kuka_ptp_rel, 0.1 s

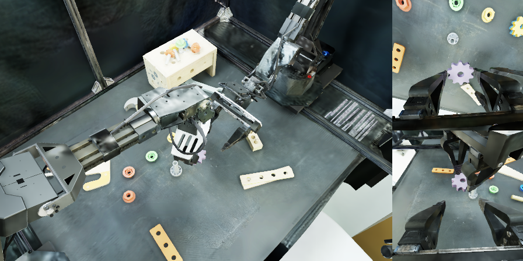R joints 2 -7 61 0 -31 0, -18 -74 120, -5 91 -41, 100 5 -1, 63. L joints -2 26 -16 3 80 -119, -12 -10 124, 6 1 -100, 43 -90 2, 51. Camera -273 230 765, 40 -38 -84, -69 -73 0

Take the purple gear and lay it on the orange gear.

R: PTP_REL {A1 -0.03, A2 0.03, A3 -0.28, A4 0.16, A5 0.31, A6 -0.09}
L: PTP_REL {A1 -0.04, A2 0.08, A3 -0.14, A4 0.08, A5 0.11, A6 0.47}
L: GRIP(10.2)
